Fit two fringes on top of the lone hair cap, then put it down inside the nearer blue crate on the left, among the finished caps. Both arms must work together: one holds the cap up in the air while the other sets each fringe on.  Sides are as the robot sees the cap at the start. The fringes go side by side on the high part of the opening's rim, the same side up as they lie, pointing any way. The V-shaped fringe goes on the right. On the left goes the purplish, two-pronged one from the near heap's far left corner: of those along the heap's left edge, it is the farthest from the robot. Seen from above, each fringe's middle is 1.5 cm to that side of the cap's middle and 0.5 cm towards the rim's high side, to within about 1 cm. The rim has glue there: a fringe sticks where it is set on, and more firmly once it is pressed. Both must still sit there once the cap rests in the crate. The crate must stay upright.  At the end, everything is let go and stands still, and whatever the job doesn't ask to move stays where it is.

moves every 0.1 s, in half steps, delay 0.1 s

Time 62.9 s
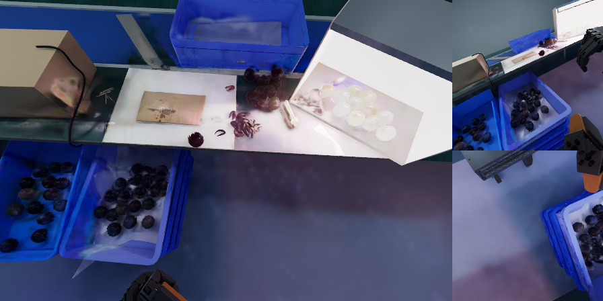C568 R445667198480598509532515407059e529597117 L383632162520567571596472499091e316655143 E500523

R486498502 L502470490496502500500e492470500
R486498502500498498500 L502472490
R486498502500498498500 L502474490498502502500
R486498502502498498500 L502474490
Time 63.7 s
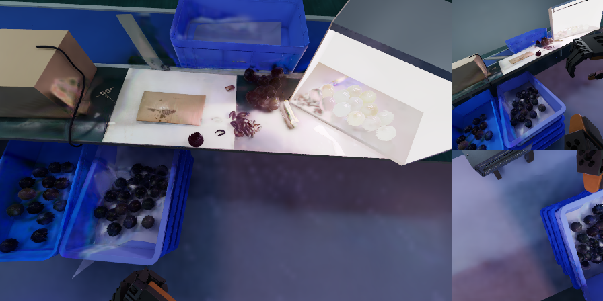C568 R439666199483598510535515408059e523592121 L383621158520571568596474498091e317642143 E500523

R486498502502498498500 L500472490496502500500
R484498502500498498500 L502472490496502502500
R486498502502498496500 L502472492
R486498500 L500472490498502500500
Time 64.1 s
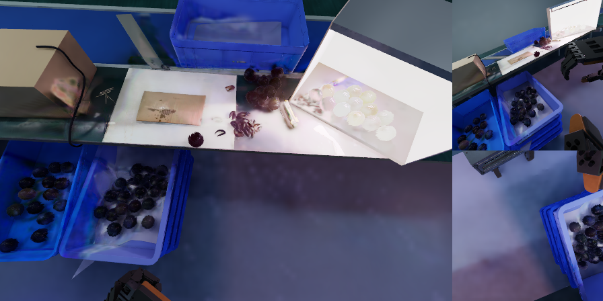C568 R435666199486598511537516408059e519590124 L384615155521573566597474497091e318636143 E500523

R486498502 L500472490498502502500
R486498502500498498500 L500472490498502502500
R486498500502498496500 L500472490496502502500
R486500502 L500472490
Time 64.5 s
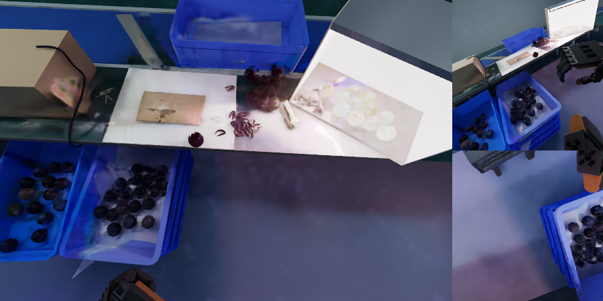C568 R433667200487598512538516409059e517589125 L384610153521574564597476497091e318631143 E500523

R484498502500498498500 L500472490498502500500
R486498502502498496500 L500472490498502502500
R488498500 L500474490496502502500e492470500
R492496498 L502482496e492484502
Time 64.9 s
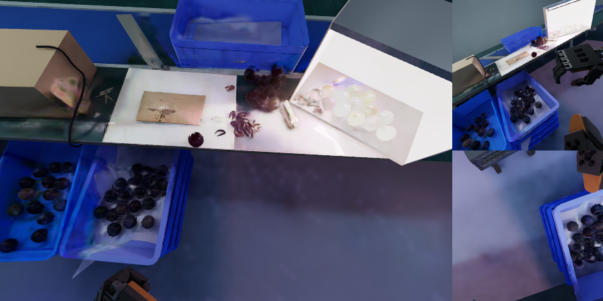C568 R430666200489598514539517409059e514588127 L384604151521576562597476495091e319625143 E500523

R492498500500498498500 L500486498
R490500502 L500482492
R490498502 L500480492498500502500
R492498502502498498500 L500482494
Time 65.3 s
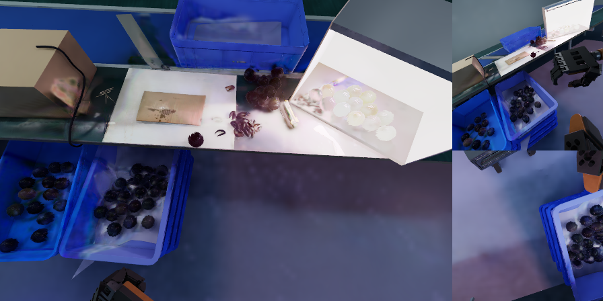C568 R428666200490599514540517410059e513587127 L384601150521576561597477496091e319622143 E500523

R492498500 L500484496498502502500
R492500500 L500486496
R494498500 L500486494
R494498500 L500488496
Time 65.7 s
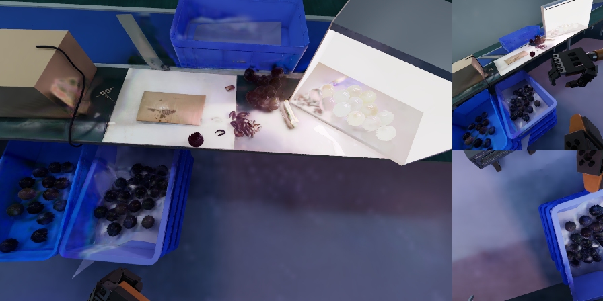C568 R426666200490598514541517410059e512587128 L384599149521577560597478495091e319618143 E500523

R494500500500498498500 L500488496
R496500500 L500488496498502500500
R496500502 L500490498
R496498500 L500492498
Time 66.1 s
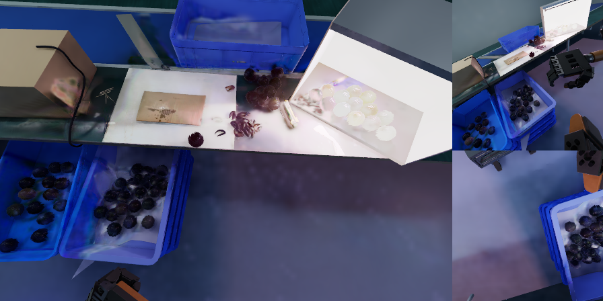C568 R425666201491599514542517411059e511587129 L384596148521578559597477495091e321617143 E500523

R496498500 L500494498
L500492498e492488502
R498500500502500498500 L500492498498500502500
R496500500e506498508 L500496498
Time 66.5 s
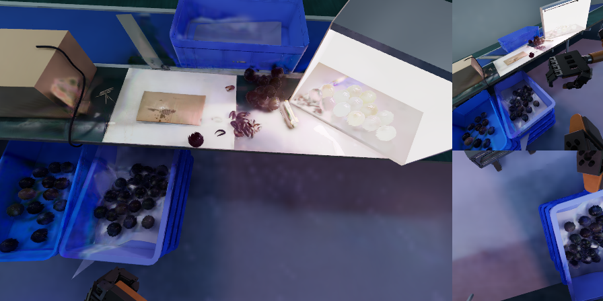C568 R424666201492598515542517411059e511587129 L384595147521578559597478495091e321615143 E500523

R496498500e508496510 L500494498
L500494498
R498500500 L500494498
L500494498
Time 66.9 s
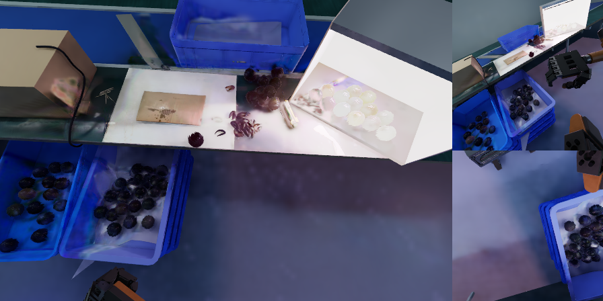C568 R424666201492598515542517411059e511586130 L383594147521578559597478495091e321614143 E500523

R498498500 L500494498
R496498500 L500494500
L500494500
R498500500 L500494498
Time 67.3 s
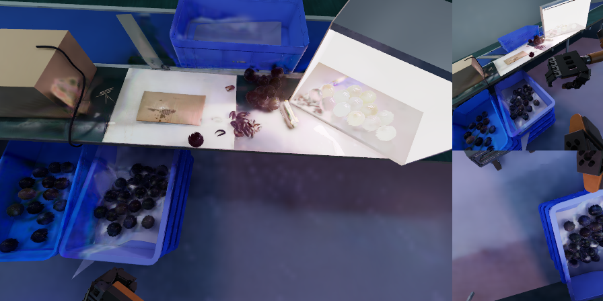C568 R423666201492598515542517411059e511586130 L383593147521578559597478495091e321613143 E500523

R496500502500498498500 L500494498498502502500
hold
hold
hold
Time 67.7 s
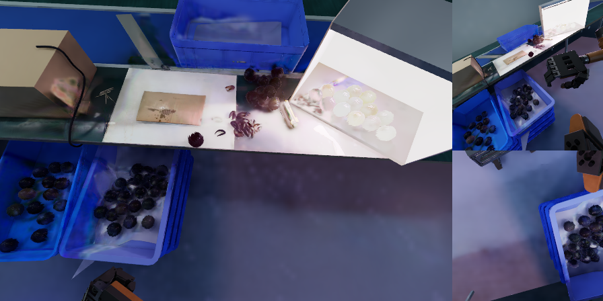C568 R423666201493599515543517411059e511586130 L383593147521579558598479494091e322612143 E502525

hold
E600612
E600612
E553566
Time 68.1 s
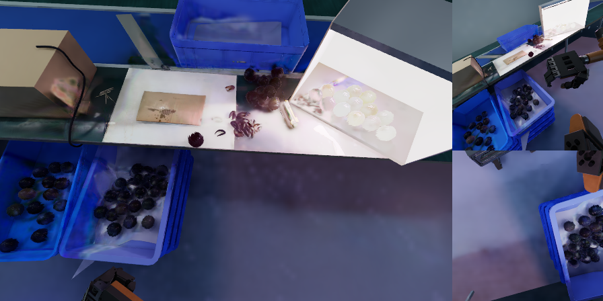C568 R423666201493599515543517411059e511586131 L383593147521579558598479494091e322612143 E512535

E511516
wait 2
B503496500
B507493500
B510489500
B513486499
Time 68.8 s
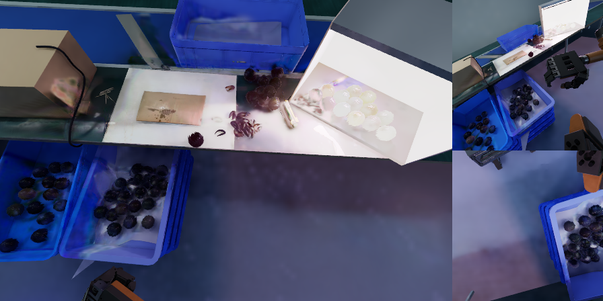C568 R424666202493599515543517411059e512586131 L384593147521579558598479494091e323612143 E520545

B514485499
B515484499
B515484499
B515484499
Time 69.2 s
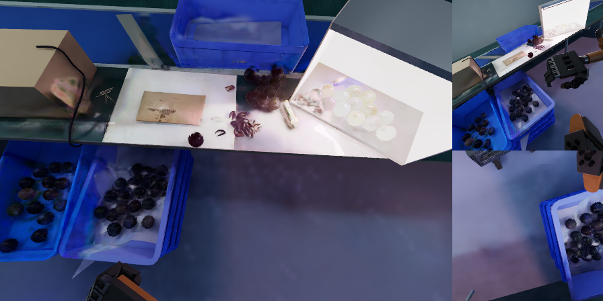C568 R427666205493599515543517411059e515586134 L387593150521579558598479494091e326612147 E520545

B516484499
B516484500
B516484500
B515484499
